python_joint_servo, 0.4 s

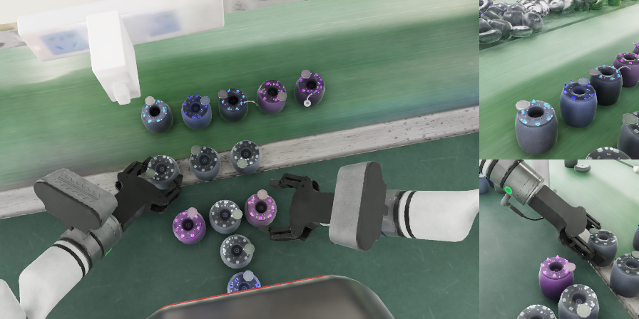R joints 20 77 -162 -98 -161 -1 198, 245 -69 72, 30 68 -67, 92 -40 0, 64. L joints -4 -98 141 78 24 3 -58, 338 98 32, 60 -54 -59, -66 -75 0, 51. Camera 118 8 783, 28 -5 -96, -18 -98 0
right.servo_j([0.342, 1.336, -2.830, -1.712, -2.813, -0.012, 3.462])
right.gripper.move(0.064)
left.servo_j([-0.062, -1.713, 2.464, 1.364, 0.419, 0.046, -1.014])
left.gripper.move(0.051)

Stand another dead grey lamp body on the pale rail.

right.servo_j([0.347, 1.366, -2.837, -1.671, -2.816, -0.002, 3.457])
right.gripper.move(0.065)
left.servo_j([-0.066, -1.714, 2.465, 1.365, 0.419, 0.043, -1.015])
left.gripper.move(0.066)
